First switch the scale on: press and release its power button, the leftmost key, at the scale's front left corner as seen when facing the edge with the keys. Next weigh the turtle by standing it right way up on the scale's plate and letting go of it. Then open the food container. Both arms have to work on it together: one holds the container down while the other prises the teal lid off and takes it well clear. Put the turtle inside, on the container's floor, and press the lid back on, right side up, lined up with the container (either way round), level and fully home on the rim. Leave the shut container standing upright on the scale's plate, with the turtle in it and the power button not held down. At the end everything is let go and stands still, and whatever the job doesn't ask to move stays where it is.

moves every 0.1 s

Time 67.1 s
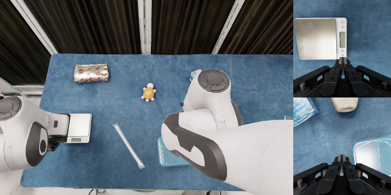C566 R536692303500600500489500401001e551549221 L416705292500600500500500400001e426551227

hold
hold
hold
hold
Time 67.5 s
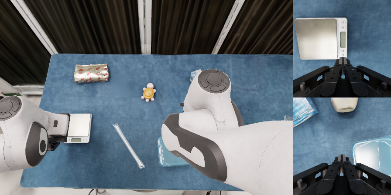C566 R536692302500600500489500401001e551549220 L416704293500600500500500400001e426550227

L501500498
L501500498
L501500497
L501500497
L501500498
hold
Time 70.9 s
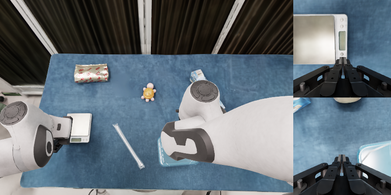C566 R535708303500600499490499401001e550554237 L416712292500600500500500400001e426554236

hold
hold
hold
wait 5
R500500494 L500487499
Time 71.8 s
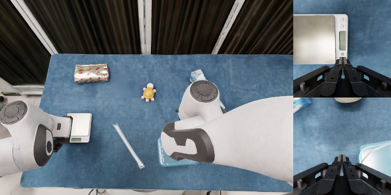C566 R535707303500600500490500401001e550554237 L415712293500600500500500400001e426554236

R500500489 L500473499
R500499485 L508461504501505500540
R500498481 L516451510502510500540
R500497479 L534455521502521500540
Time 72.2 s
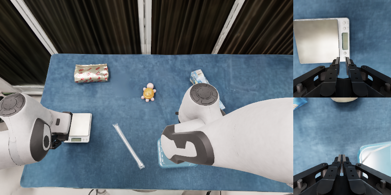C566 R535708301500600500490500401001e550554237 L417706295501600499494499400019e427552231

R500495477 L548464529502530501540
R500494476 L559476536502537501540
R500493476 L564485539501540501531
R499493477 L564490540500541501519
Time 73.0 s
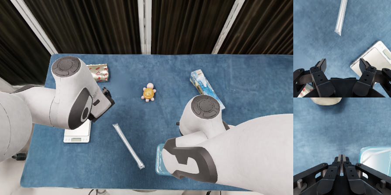C566 R535708293501600500490500400001e550552231 L454697318501600500426501432068e435554236

R498476501 L563496541500540501500
R498462501 L563494540500540501500
R498451500 L563494540500540501500
R498452499 L564493539501540502500
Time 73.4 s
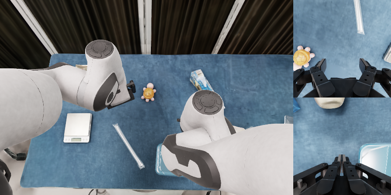C566 R535700294501600500489500401001e550550224 L474696329501600499406501467068e440559245

R498456497 L565493539501540502500
R497471495 L562493536501538502500
R497484493499498502499 L559493534501536501500
R497494492498498502499 L546500529501529501500
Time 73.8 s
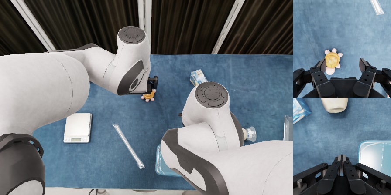C566 R535691296502600502489502401001e551547214 L493695337501600499400501504068e444566253

R497499491498498502499 L535507524501523501500
R497499491497498502499 L519513517502514502500
R497499492498498502499 L509516511502508502500
R498498493 L503509507502505502500
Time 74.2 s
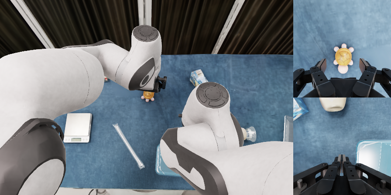C566 R535692294500600501490501401001e551547214 L500700341501600498401502517068e447572259

R499498496 L501500506502503502500
R501497497 L500493506503503501500
R502497499 L500489506504503501500
R502498500 L500488505504503501500
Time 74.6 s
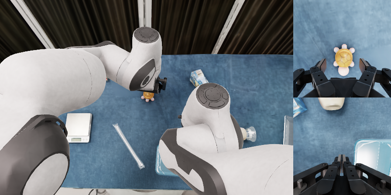C566 R534691293500600500491500400001e551547213 L501703342501600497402501518068e447574261

R502499500 L499489505504502501500
L499489503503502501500
L499491501
L499493499
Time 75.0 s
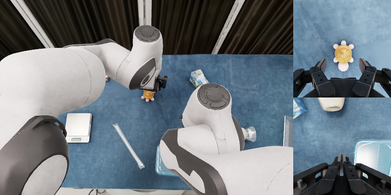C566 R535691293500600500491500400001e551547212 L501701343500600500402500520068e447574260

L499496497
L498499496
L497501495
L497502496
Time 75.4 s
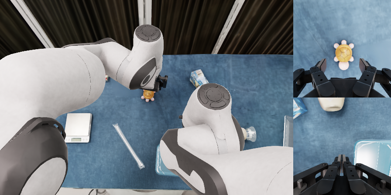C566 R535691293500600500491500400001e551547212 L501700343500600500402500521068e447573260

L497501497
L498500499
hold
hold
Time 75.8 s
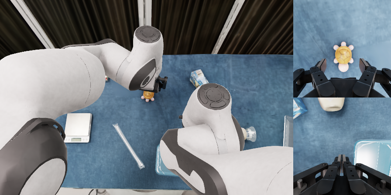C566 R535691293500600500491500400001e551547212 L501701342500600500402500521068e447573259

hold
hold
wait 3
R504501498495505501521 L500510499
R508502495491511502521 L499520499
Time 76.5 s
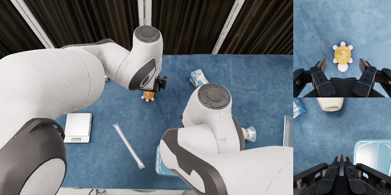C566 R535691292499600498489498401008e551547212 L500701342500600500402500521068e447573260

R515503490484519503520 L500528499
R520503490479525505509 L501534501
R522504489476530507500 L503534502
R522506490475532508500 L505533504
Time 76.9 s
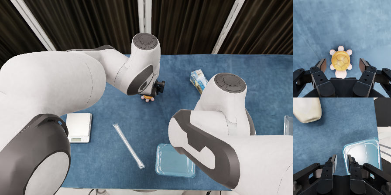C566 R540691286491598480468478408023e552548214 L498708341500600499402500521068e448575261

R520509490475533510500 L506524505
R518510490475532512500 L506516505
R515510490476532514500 L506509507501500500460
R515509491477532515500 L506505508501500500460
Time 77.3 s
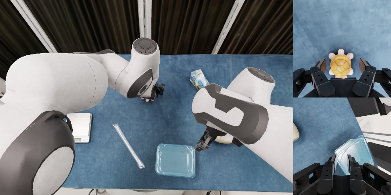C566 R544692281468588465446453430023e556549222 L498711340500600499402500521060e448577263

R514509492479532517500 L506505508501500500460
R514508493480531518500 L506505507501500500460
R514508494482531520500 L506506506500500500460
R514508495484530522500 L505506505500500500460
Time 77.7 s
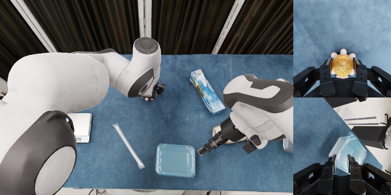C566 R547693278440572465440431460023e562552231 L499711341500600500402500521041e448577263

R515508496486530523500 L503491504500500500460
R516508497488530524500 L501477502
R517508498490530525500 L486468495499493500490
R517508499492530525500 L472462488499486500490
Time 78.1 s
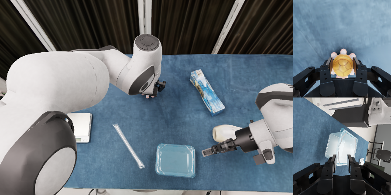C566 R550693276416551482451414486023e570557239 L499708343500600501402499519041e448576262

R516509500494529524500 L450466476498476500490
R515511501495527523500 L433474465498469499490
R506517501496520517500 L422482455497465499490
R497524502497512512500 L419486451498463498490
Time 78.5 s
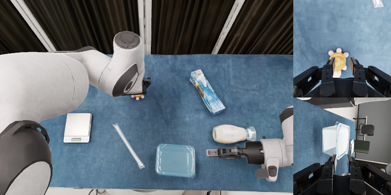C566 R553695276406532504467405499023e580562244 L485702340498600501400498494032e444569256

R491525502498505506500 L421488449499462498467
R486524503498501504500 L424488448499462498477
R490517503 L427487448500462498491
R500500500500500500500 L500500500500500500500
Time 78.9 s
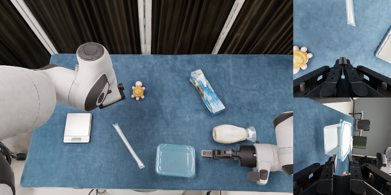C566 R549700277404527510473404501023e583568250 L460701329498600500410498456001e437560247

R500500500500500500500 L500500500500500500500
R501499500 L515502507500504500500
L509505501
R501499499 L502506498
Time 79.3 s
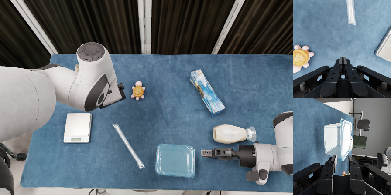C566 R549700277404526510474404501023e583568251 L462700330498600501409499458001e438560246

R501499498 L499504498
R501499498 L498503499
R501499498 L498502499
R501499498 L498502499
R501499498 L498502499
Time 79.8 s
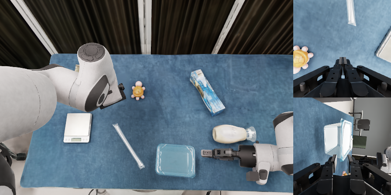C566 R549700277404526511473404501023e583568251 L462701330498600501409498458001e438560247

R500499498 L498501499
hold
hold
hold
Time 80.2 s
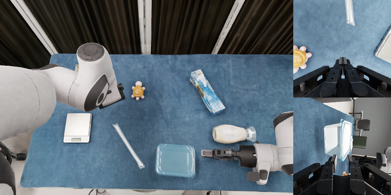C566 R549700277404527510473404501023e583568251 L461701330497600500410498457001e437560247

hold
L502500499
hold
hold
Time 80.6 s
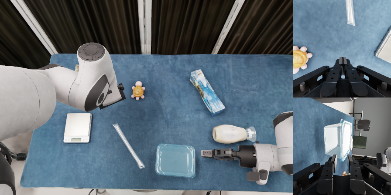C566 R549700277404527510473404501023e583568251 L462701330498600500410498457001e437560247

hold
hold
hold
L509500505499505499540
L519499511499511499540
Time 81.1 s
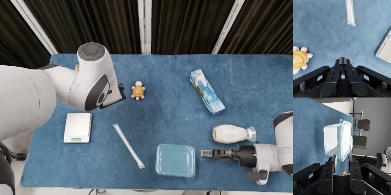C566 R549700277404527510473404502023e583568251 L463701330498600500409498459007e438561247

L531499518499518499540
L539500524500523499540
L531502521500519499540
L531503521499519499531
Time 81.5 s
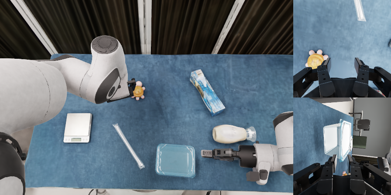C566 R549700277404527510473404502023e583568251 L472700335499600500403499475055e439563251

L529503520499519499519
L528502519499519499507
L528502517499517499500
L524502514499515500500
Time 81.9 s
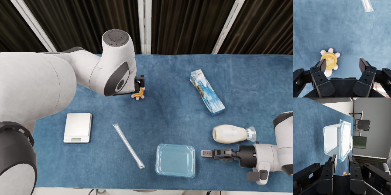C566 R549700276404527510473404501023e583568251 L480700339500600499400500491068e440567255

L521502512500513500500
L518501510500511500500
L515501508500510500500
L511501506500508500500
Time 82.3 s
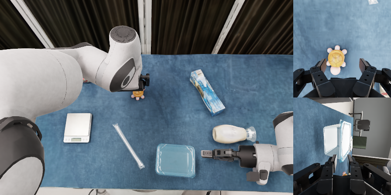C566 R549700276404527510473404501023e583568251 L484700342500600499400500499068e441569257

L510501505500508500500
L511501505500508500500
L512501505499508500500
L512500504499507500500
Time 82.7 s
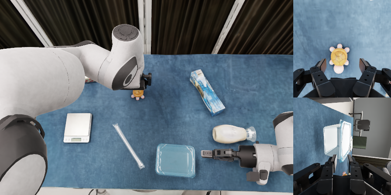C566 R549700276404527510473404501023e583568251 L486700343500600499400500504068e442570258

L510501503500506500500
L507501502500505500500
L505501501500504500500
L504501501500504500500
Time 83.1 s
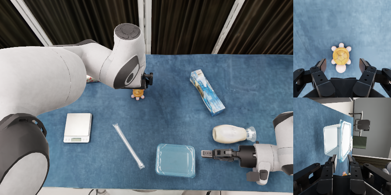C566 R549700276404527510473404501023e583568251 L487700344500600499400500506068e442570259

L504500501500504500500
L504500501
L503501500
hold
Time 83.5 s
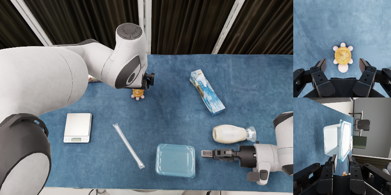C566 R549700276404527510473404502023e583568250 L489700344500600499400500509068e442571259

hold
L498500501
L498500501
hold
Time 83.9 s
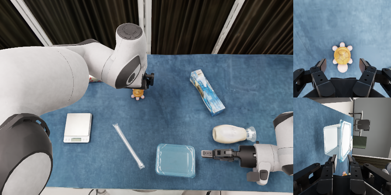C566 R549700276404527510473404502023e583568250 L488701344500600499400500509068e443571259

hold
hold
hold
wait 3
L501509499500499500500
